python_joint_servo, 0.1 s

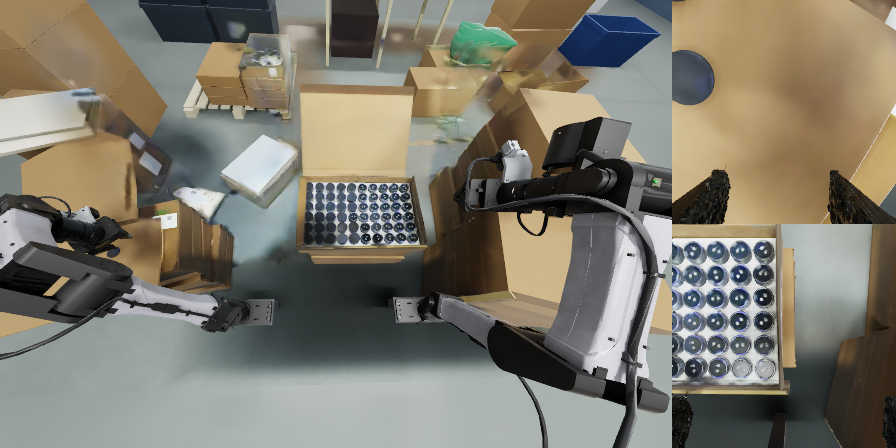R joints -13 78 98 -85 -7 -11, 273 -353 334, 43 3 -90, -1 -100 -4, 94. L joints 58 116 101 -62 -2 13, 226 689 148, 8 20 -98, 70 -70 -9, 51. Camera 57 -1 752, 34 -1 -94, -2 -100 1
right.servo_j([-0.235, 1.359, 1.714, -1.490, -0.121, -0.197])
right.gripper.move(0.094)
left.servo_j([1.010, 2.027, 1.762, -1.085, -0.044, 0.232])
left.gripper.move(0.051)

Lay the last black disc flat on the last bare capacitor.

left.servo_j([1.072, 2.169, 1.973, -1.180, -0.060, 0.176])
left.gripper.move(0.054)
